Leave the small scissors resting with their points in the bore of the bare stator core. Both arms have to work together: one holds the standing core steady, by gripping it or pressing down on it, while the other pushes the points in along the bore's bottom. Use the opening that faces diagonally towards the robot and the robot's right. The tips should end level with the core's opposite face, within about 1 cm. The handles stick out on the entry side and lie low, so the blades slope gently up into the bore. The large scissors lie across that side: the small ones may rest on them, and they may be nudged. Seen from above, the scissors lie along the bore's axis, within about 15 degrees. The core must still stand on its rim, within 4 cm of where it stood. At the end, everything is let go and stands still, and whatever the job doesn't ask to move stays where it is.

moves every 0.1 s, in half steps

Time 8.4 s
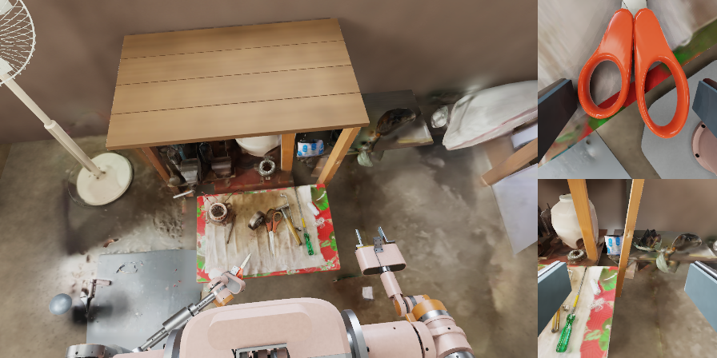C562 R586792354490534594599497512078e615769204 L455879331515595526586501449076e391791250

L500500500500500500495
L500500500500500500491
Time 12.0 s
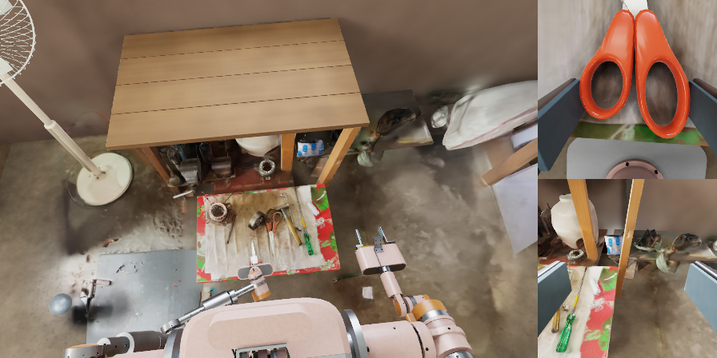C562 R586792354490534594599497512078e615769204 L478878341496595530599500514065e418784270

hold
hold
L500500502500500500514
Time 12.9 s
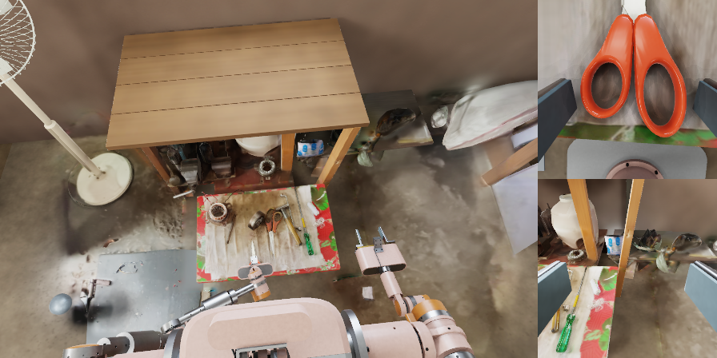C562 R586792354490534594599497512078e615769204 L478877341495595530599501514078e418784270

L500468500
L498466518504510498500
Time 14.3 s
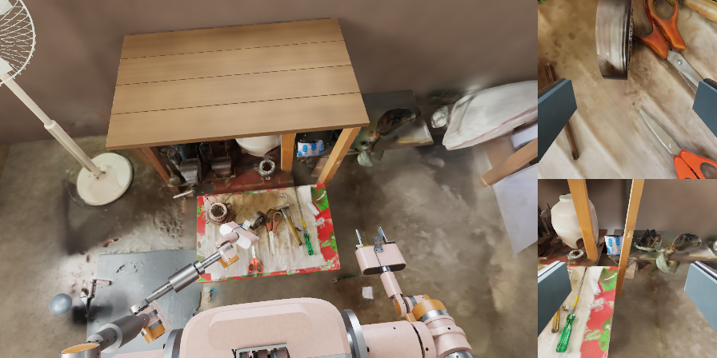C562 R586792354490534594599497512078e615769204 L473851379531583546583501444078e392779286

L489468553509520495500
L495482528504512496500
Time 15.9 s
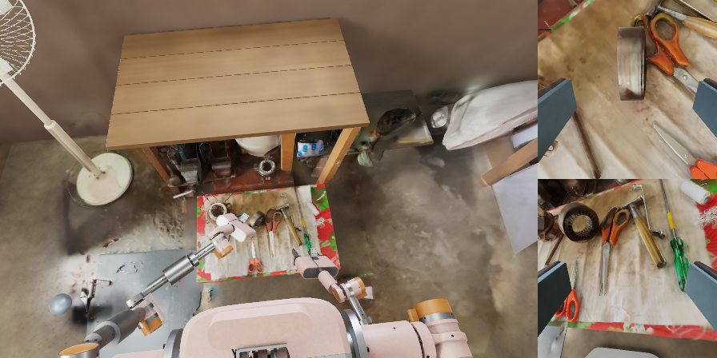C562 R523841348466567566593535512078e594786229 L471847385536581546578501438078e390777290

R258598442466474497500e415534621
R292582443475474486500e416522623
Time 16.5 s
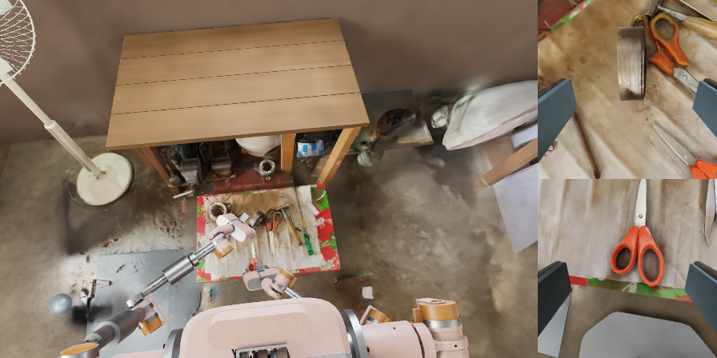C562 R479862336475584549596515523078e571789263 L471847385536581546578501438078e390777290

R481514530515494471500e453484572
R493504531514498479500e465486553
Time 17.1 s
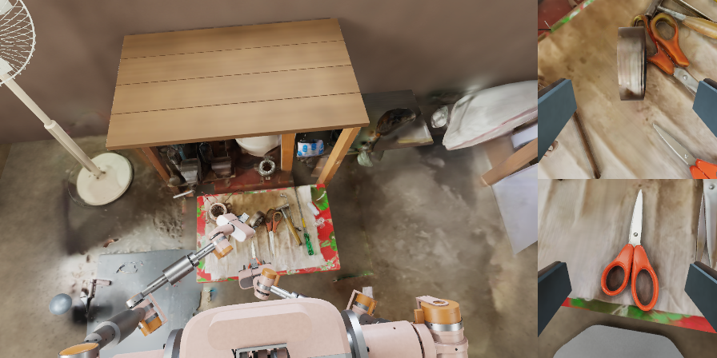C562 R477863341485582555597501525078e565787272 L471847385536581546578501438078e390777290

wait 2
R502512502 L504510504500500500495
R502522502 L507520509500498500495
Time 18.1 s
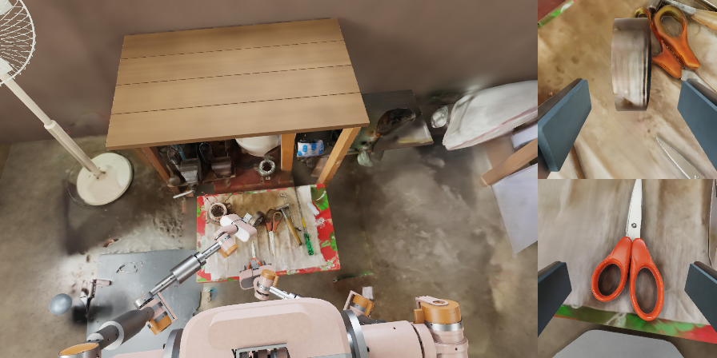C562 R477870342486582556597500524078e562786271 L474855387535582546579501439057e397777290

R500514502 L505512507
R502512500 L505510507
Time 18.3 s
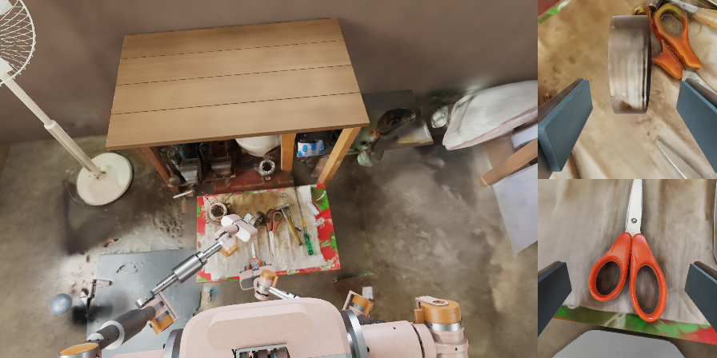C562 R478872342486582555597500524078e561786271 L475856388535582546579500439056e398777291

R500510502500502500500 L503510506
R500510502 L503508506
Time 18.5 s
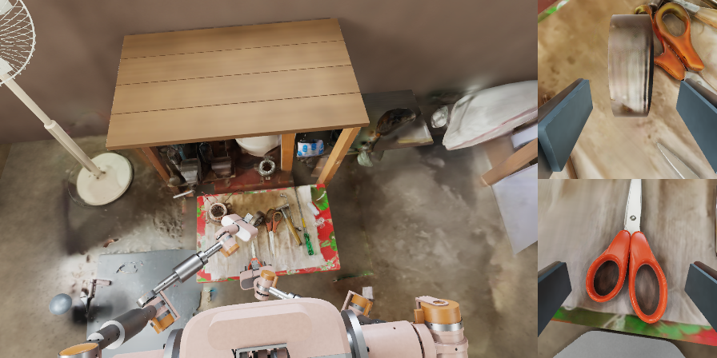C562 R478873342487582556597501523078e561786272 L475858388535582546579500439056e399776291

R500508502 L504508504
R500506500 L502504504
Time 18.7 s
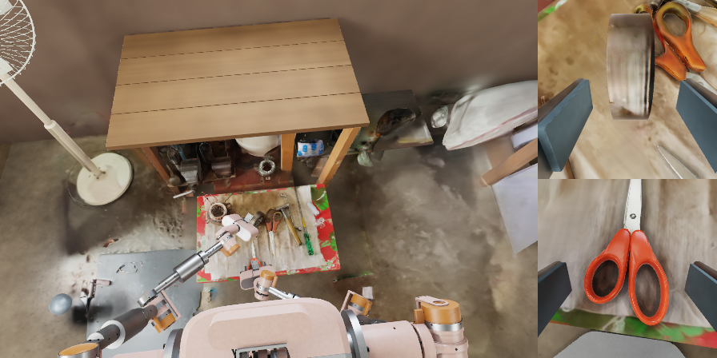C562 R478874342487582556597500523078e560786272 L475858389535582546579500439056e400776291

R500506500 L502504504500498500495
R500506500 L504504504500498500495
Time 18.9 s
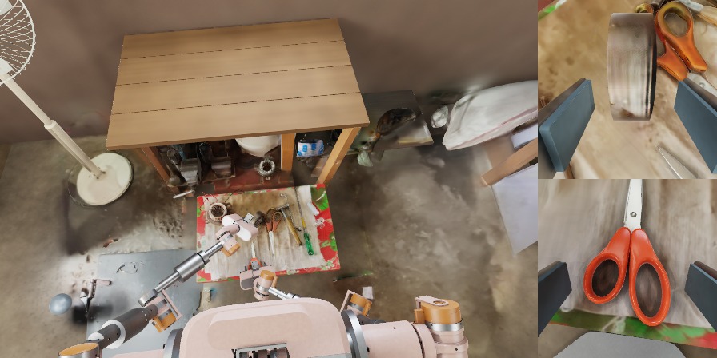C562 R478874342487582556597501523078e560786272 L475859389535582546580500439053e401776292

R500506500 L504504504500500500494
R498506500 L502504504502500500495
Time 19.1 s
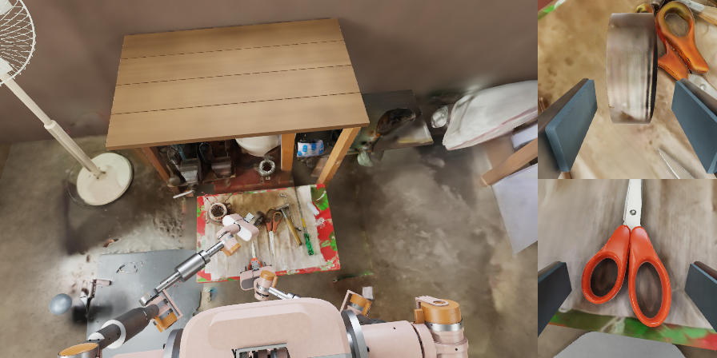C562 R478875342487582556597501523078e560785272 L476859390534582546580501440049e401776292

R498504500 L502504504
R500504500 L502504502
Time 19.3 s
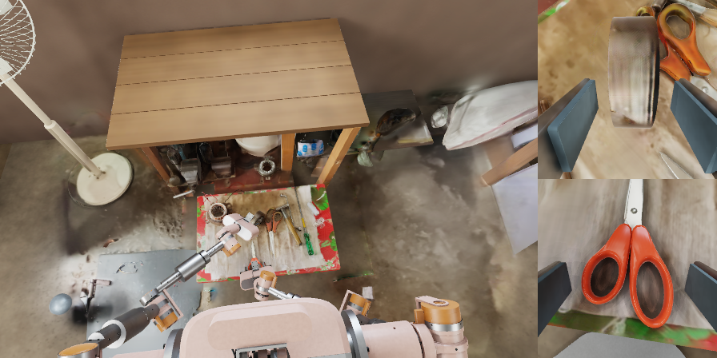C562 R478876342487582556597501523078e559785272 L476859390534581547580501440048e402776292

R500504502 L502504502
R500506502 L502502502
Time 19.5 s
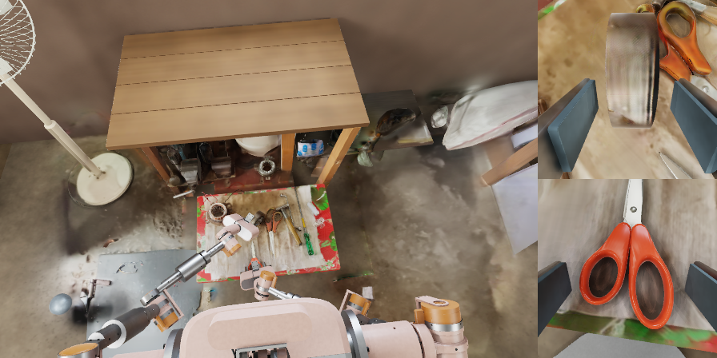C562 R478876342487582556597501523078e559785272 L476860390534581547580501440048e402776292

R500504500e493498493 L502502502
R500504500e493498491 L502502504
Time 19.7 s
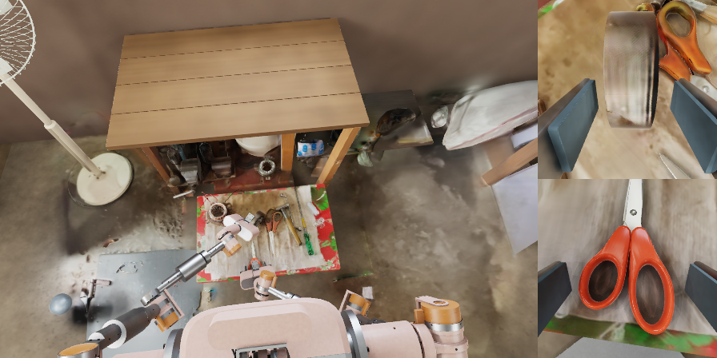C562 R478876343487582556597501522078e559785272 L476860390534581547580501440048e402776292

R500506498 L502504504
R500506500 L502504502
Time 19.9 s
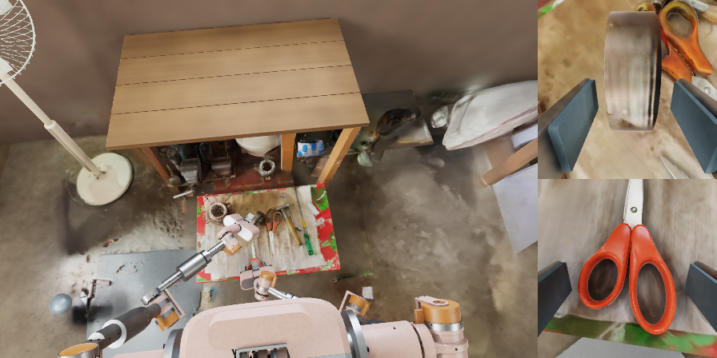C562 R478877343487582556597501523078e558785271 L476861390534581547580501440048e403775292

R500504500 L502502502
R500504500 L502502504
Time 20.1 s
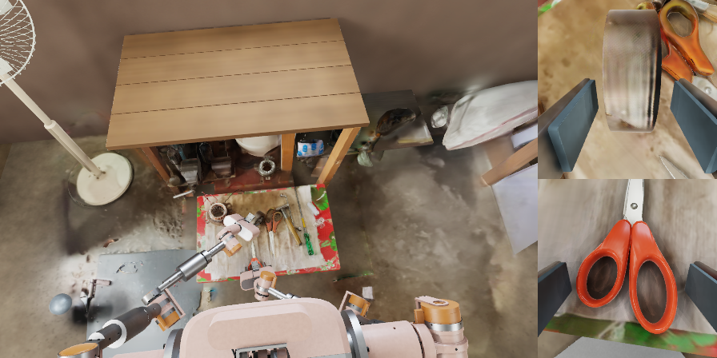C562 R478877343487582556597500523078e558785271 L476861391534581547580501440048e403775293

R500504500 L502502502
hold
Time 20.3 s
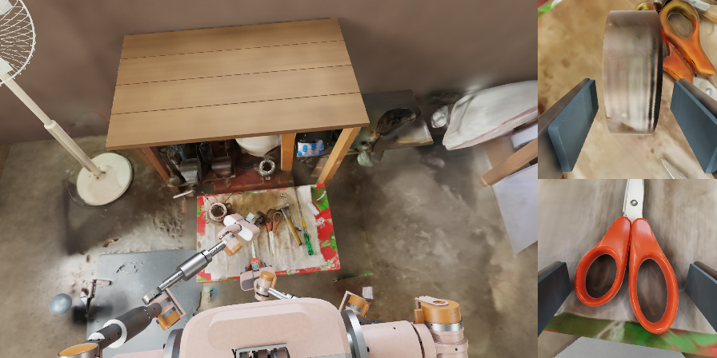C562 R478878342487582556597500523078e558785271 L476861391534581547580501440048e404775293

hold
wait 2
R500500500500500500495 L500500500500500500495
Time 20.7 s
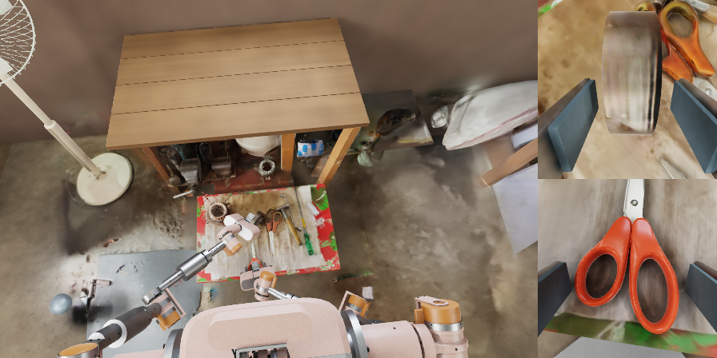C562 R478878342487582556597500523077e558785271 L476861391534581547580501440047e404775293

R500500500500500500495 L500500502500500500495
R500500500500500500491 L500500502500500500491
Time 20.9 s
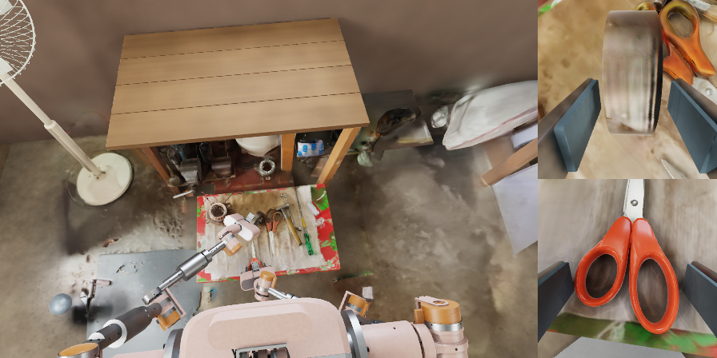C562 R478878342487582556597500523075e558785271 L476861391534581547580501440044e404775293

R500500500500500500491 L500500500500500500491
R500500500500500500491 L500500500500500500491
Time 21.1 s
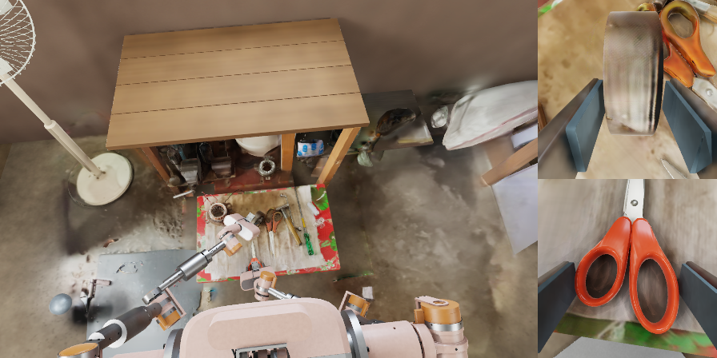C562 R478878342487582556597500523067e558785271 L476861391534581547580501440036e404775293

R500500500500500500491 L500500500500500500491
R500500500500500500491 L500500500500500500491
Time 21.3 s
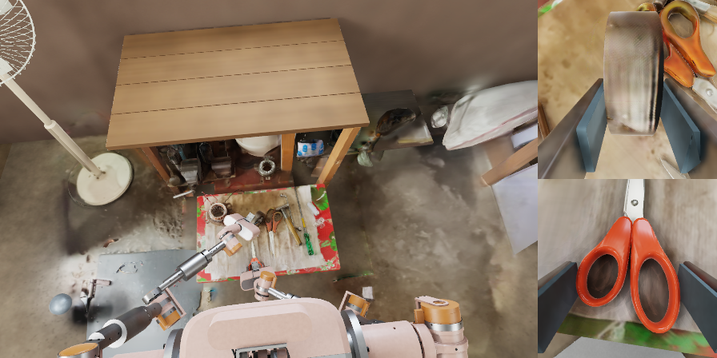C562 R478878342487582556597500523065e558785271 L476861391534581547580501440030e404775293

R500500500500500500495 L500500500500500500491
R500500500500500500495 L500500500500500500491
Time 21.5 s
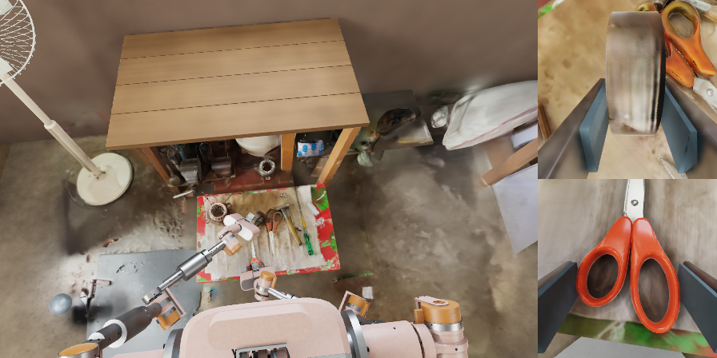C562 R478878342487582556597500523065e558785271 L476861391534581547580501440029e404775293

R500500500500500500495 L500500500500500500495
R500500500500500500506 L500500500500500500495
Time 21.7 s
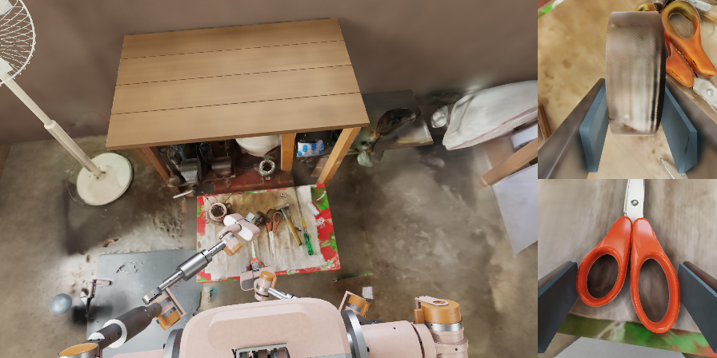C562 R478878342487582556597500523065e558785271 L476861391534581547580501440029e404775293

L500500500500500500495
L500500500500500500506
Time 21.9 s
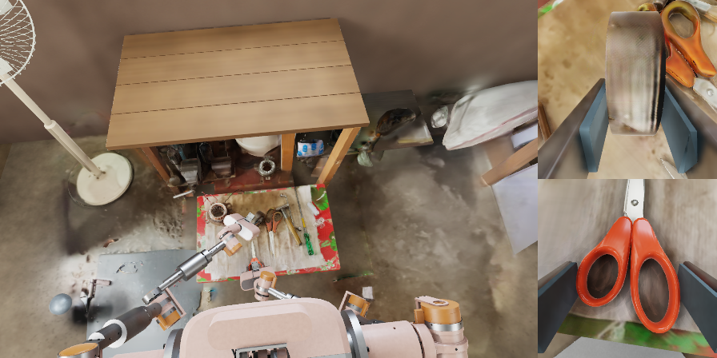C562 R478878342487582556597500523065e558785271 L476861391534581547580501440029e404775293

hold
hold
R512480505498492500500
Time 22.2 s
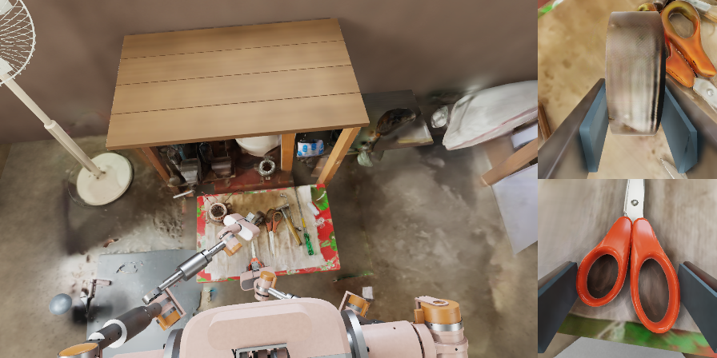C562 R478877342486582555597500524065e559785271 L476861391534581547580501440029e404775293

R523458510498484500500
R543454518500478500500
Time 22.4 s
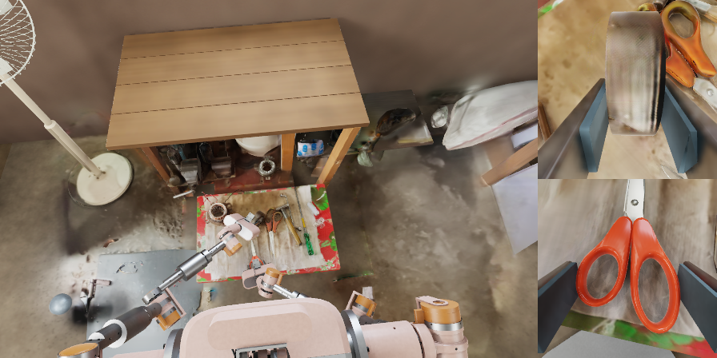C562 R480872344482582554595500532065e566787272 L476861391534581547580501440029e404775293

R552458519500472500500
R562474522498470500500
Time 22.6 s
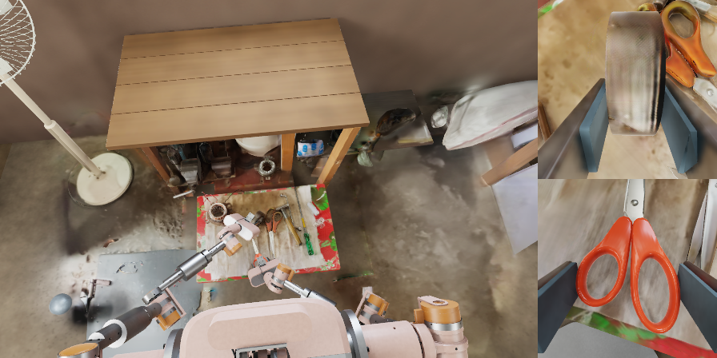C562 R485869345476583551591500542065e576789273 L476861391534581547580501440029e404775293

R566484524498470500500
R570490529498468500500
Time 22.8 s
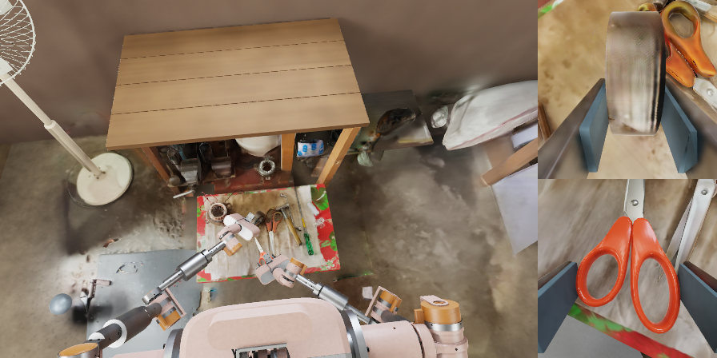C562 R491868347471583547585500553065e586789277 L476861391534581547580501440029e404775293

R568490528498466500500
R568490528498468500500e589486534
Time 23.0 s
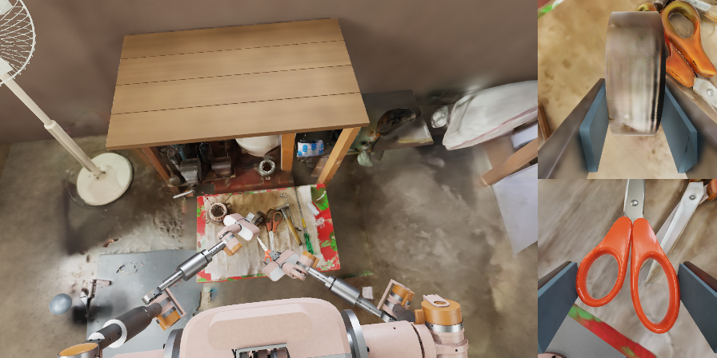C562 R498867350465584542577500564065e596788281 L476861391534581547580501440029e404775293

R566492528498470500500e580484527
R541496518498484502500
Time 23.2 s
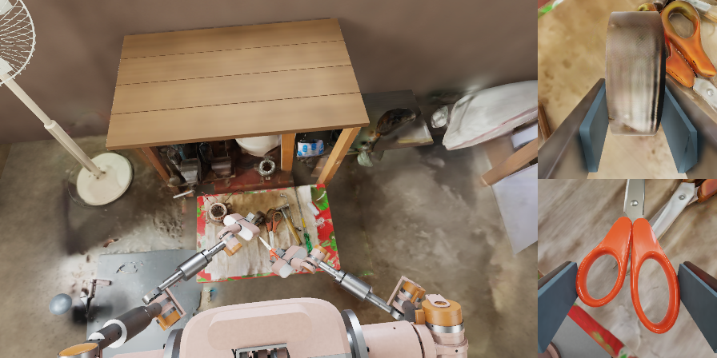C562 R504866352461584538571500571065e603787284 L476861391534581547580501440029e404775293

R530502525500490500500
R523504530500486500500
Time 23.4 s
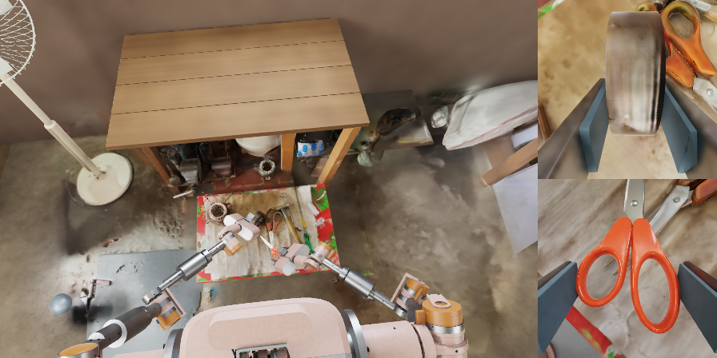C562 R505866354459584536567501574065e605785286 L476861391534581547580501440029e404775293

R523504532498488500500e511492515
R518506522e498500498
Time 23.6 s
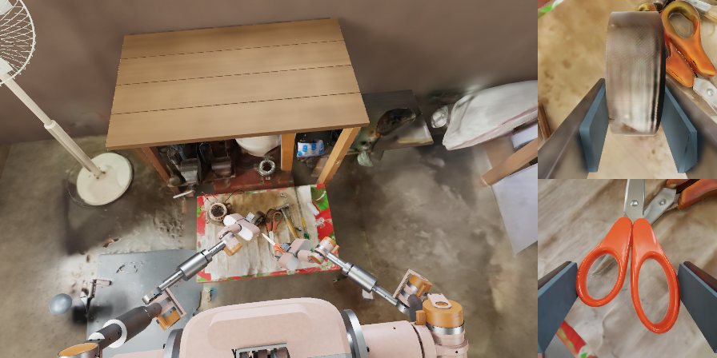C562 R508866358458584535564500577065e607785288 L476861391534581547580501440029e404775293

R507506517498500502500
R503508516
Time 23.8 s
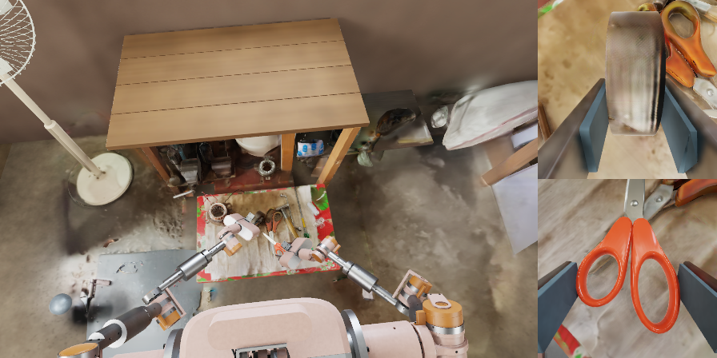C562 R508867359458584534564501577065e606785288 L476861391534581547580501440029e404775293

R500506518500498500500
R503504514e488502497
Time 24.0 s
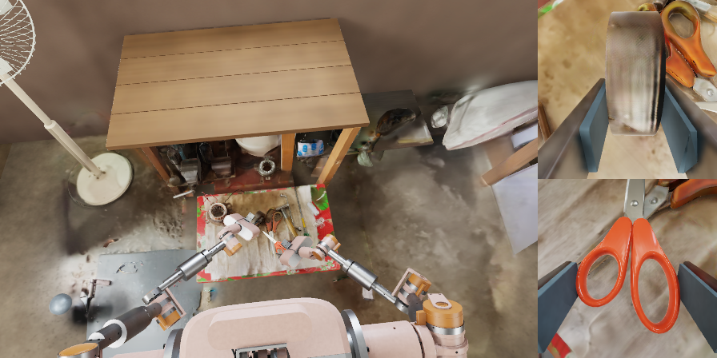C562 R509868361457584534563501578065e606784289 L476861391534581547580501440029e404775293

R501504512e489504493
R501504510
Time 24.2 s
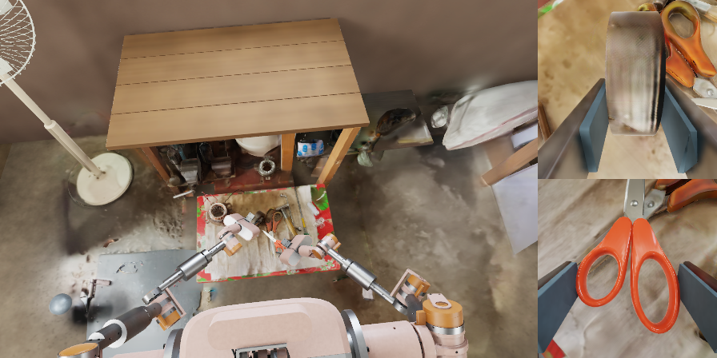C562 R509868362458584533563501578065e605785289 L476861391534581547580501440029e404775293

R503506510
R501504512500498500500
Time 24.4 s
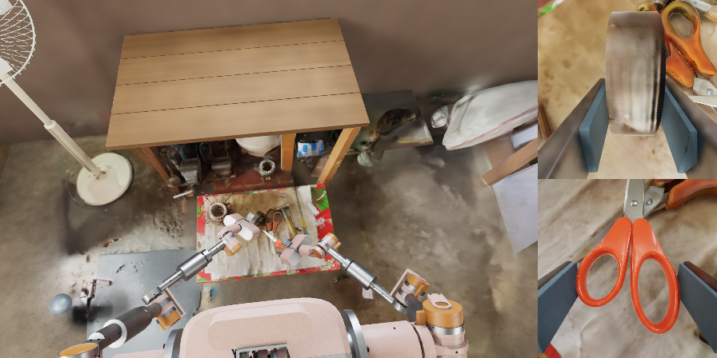C562 R509869363457584533563501578065e604785289 L476861391534581547580501440029e404775293

R499502508
hold
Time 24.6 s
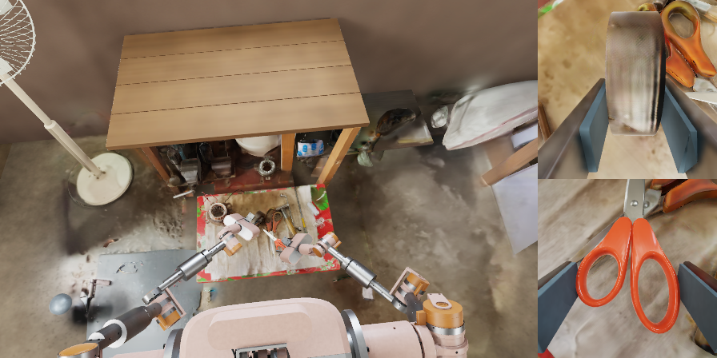C562 R509869364457584533563501578065e604784290 L476861391534581547580501440029e404775293

hold
hold
R484510523502500502500
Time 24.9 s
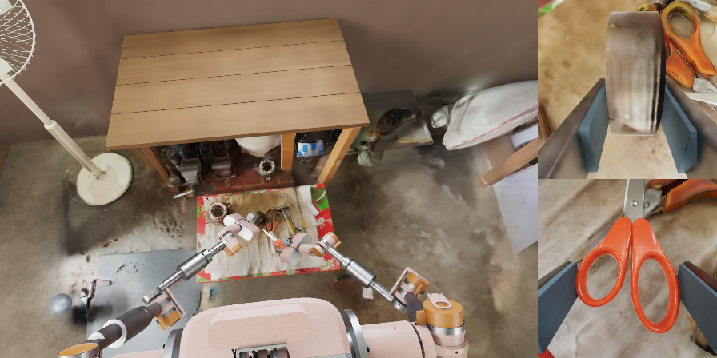C562 R508869364457584533562501578065e603784291 L476861391534581547580501440029e404775293

R470518541504500504500
R475514534
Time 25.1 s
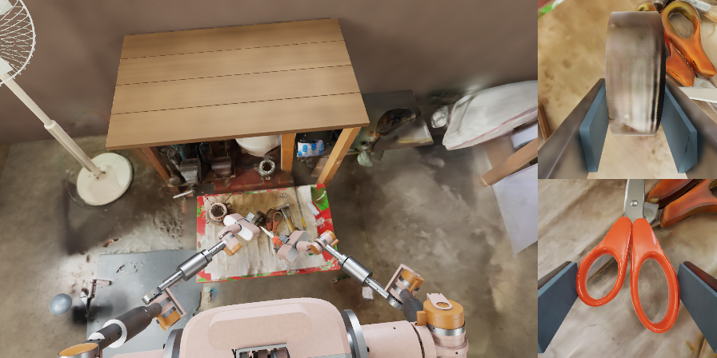C562 R506871368456583534562501578065e600784293 L476861391534581547580501440029e404775293

R478514526504500504500
R476514522506500505500e466502501
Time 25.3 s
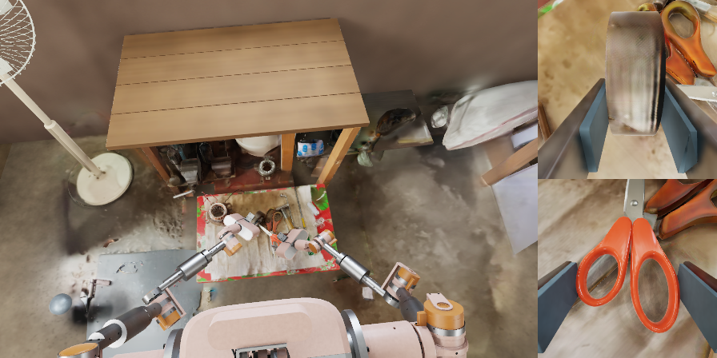C562 R503872371454582536562500579065e597784294 L476861391534581547580501440029e404775293

R476512520e464504497
R483506514502502504500
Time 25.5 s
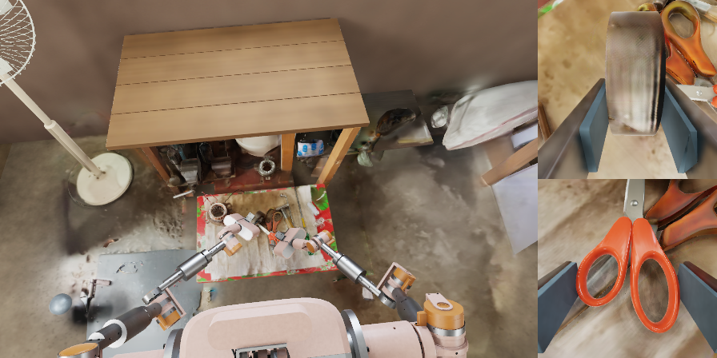C562 R501873373454581537562500578065e594784294 L476861391534581547580501440029e404775293

R487508511504500504500
R489510509504500504500
